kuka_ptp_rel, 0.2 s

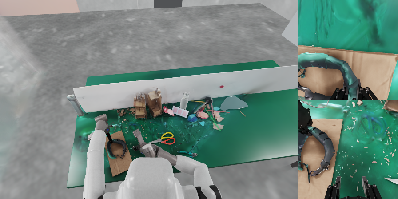R joints 36 18 -67 -101 83 42 -58, 422 73 104, 53 35 -77, 45 -89 -10, 45. L joints -73 11 133 -7 128 -15 80, 508 293 29, -19 -9 -98, 89 39 -21, 16. Camera -89 5 1236, 65 -4 -76, -8 -100 -1

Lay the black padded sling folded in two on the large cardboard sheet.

R: PTP_REL {A1 -0.50, A2 -10.44, A3 -2.54, A4 10.14, A5 -4.95, A6 -6.40, A7 -3.04}
R: GRIP(46.2)
L: GRIP(0.0)
